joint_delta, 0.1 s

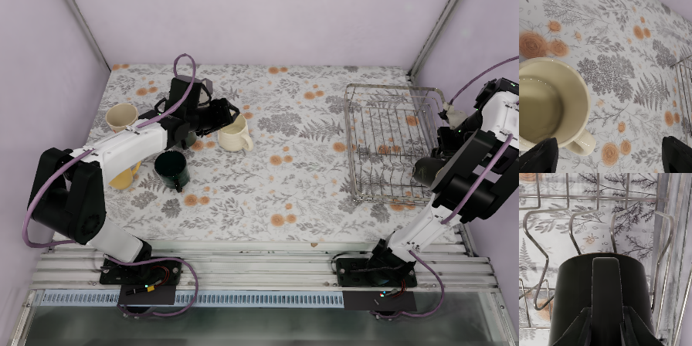R joints -35 100 87 -72 -4 -34, 285 -493 139, 12 1 -99, -2 -100 -1, 14. L joints -24 86 58 -9 13 -41, 383 92 174, 61 -52 -59, -6 -78 63, 62. Camera -186 7 846, 50 -1 -87, 1 -100 1

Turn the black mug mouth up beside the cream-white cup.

R497486570396483495486 L498439404647587366501
